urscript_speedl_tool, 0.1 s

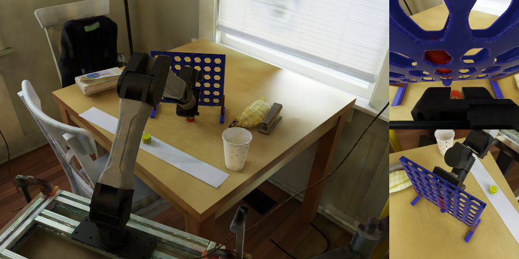R -16 710 1058, 14 66 74, 98 0 -18, 0. Camera 726, 0 59 81, 100 0 0

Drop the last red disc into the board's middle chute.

speedl(in_tool([-0.043, -0.006, -0.050, 0.00, 0.00, 0.00]), a=5)
rq_move(255)
